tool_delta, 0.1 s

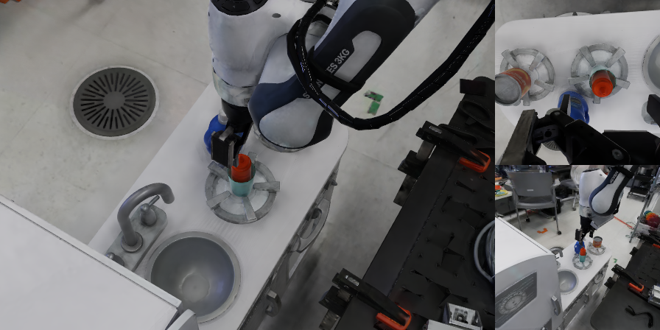R 2 923 540, 3 100 0, -55 2 -84, 88. Camera 1103, 0 88 47, 100 0 0

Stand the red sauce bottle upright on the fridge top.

R490502516498498502500
